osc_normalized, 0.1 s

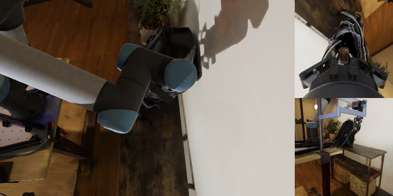R 700 -9 352, 9 52 -85, -73 61 30, 34. Camera 580 -364 903, 3 44 -90, 100 -7 0

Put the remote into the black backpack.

[0.004, 0.019, -0.028, 0.000, 0.017, 0.002, 1.00]
